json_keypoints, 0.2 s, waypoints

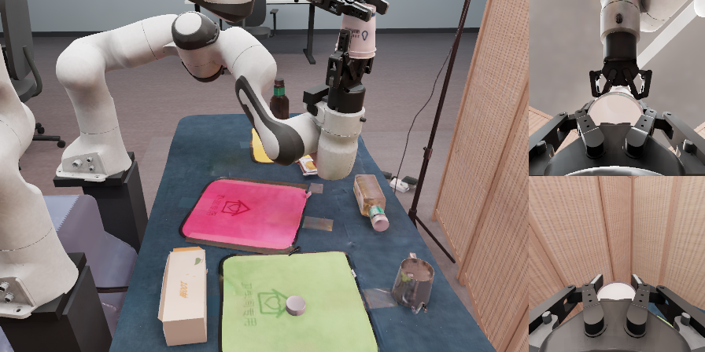R 679 -124 544, 68 -67 -28, -71 -70 -7, 50. L 663 -96 499, 4 -4 100, -70 -71 0, 72. Camera 447 -876 659, 4 85 -52, 100 -5 0
{"right": {"points": [596.6, -42.9, 577.4, 703.8, -99.1, 546.1, 653.5, -148.1, 540.9]}, "left": {"points": [658.3, -91.0, 379.5, 630.8, -128.2, 499.4, 695.4, -62.9, 499.3]}}

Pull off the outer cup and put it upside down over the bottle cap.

{"right": {"points": [596.4, -43.0, 577.3, 703.8, -99.0, 546.0, 653.3, -148.3, 540.8]}, "left": {"points": [657.6, -90.9, 374.9, 630.1, -128.2, 494.7, 694.4, -62.9, 494.7]}}
